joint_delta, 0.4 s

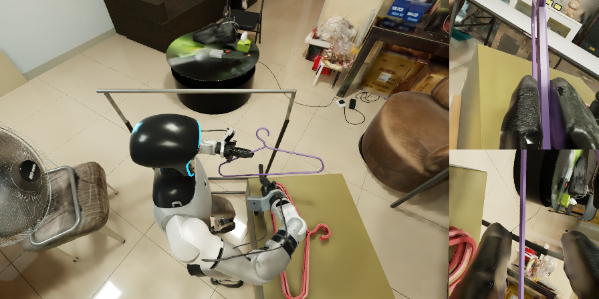R joints -60 -30 56 27 -39 -61 14, 260 62 879, -11 85 -52, -15 50 85, 34. L joints 41 37 9 -33 -61 0 -22, 235 177 902, 92 -38 2, -35 -82 45, 7. Camera 73 -269 1584, 8 58 -81, 99 -14 0

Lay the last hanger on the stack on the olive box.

R499504497499486494488501 L485503492502491505491493
